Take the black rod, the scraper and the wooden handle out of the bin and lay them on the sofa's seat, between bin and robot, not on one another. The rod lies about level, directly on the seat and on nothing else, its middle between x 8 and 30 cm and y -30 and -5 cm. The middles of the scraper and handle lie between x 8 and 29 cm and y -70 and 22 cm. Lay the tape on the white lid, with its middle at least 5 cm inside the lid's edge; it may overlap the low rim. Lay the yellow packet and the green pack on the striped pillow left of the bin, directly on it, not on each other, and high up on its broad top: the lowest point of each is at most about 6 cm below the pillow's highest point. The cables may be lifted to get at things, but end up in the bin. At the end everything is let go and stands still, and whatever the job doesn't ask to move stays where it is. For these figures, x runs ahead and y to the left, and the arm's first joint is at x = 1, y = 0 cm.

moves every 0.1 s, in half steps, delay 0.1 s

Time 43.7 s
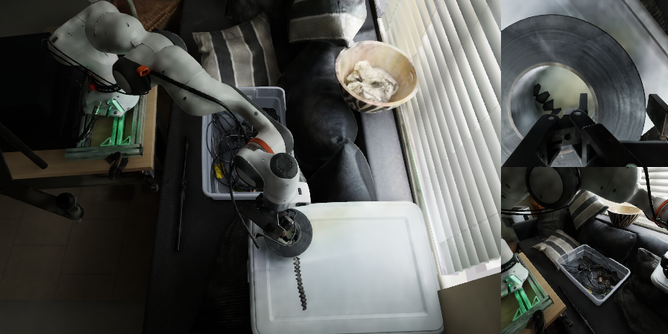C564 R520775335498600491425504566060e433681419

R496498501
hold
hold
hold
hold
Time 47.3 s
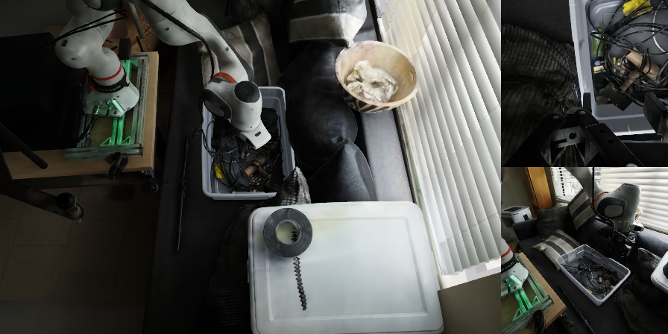C564 R495776398496600499510502599054e420637449

R565574516498530494500
R575580521496534493500
R574570516496528493500
R576578519498530494495
R578582521498532494495
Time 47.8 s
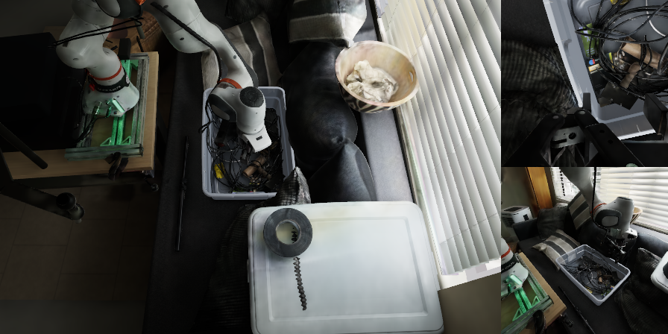C564 R499787403496600499527502596054e428644450

R582590526498534494495
R576578519498528494500
R576582522498528494500
R577586524499532493500
R578592528499536493500
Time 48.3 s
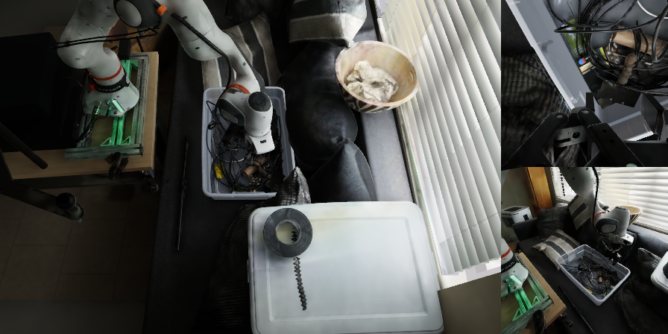C564 R505800409496600499544503590049e436653452

R572580523499528493500
R571586522499528493495
R568592521499530493495
R569602523499532493495
R562586518499526493500
